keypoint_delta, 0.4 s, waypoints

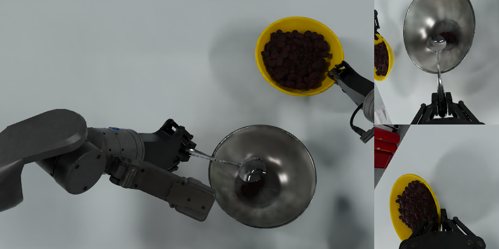R 246 830 435, -25 69 67, 65 64 -41, 5. L -1 796 290, 54 79 30, -42 56 -71, 14. Camera 895, 0 92 39, 100 0 0

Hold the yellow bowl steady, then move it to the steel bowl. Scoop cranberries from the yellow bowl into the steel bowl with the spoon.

R500500500503503498497497502 L511496517500503474483528461
